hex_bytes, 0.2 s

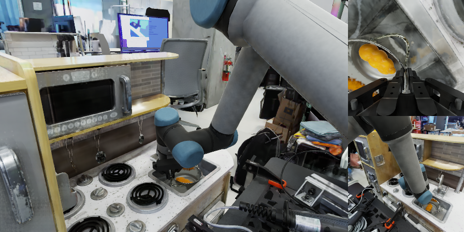R 5 512 689, 7 96 29, -99 11 -12, 6. Camera 499, 1 36 93, 100 -4 0

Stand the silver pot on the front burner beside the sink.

7D27F5768800800800FF5
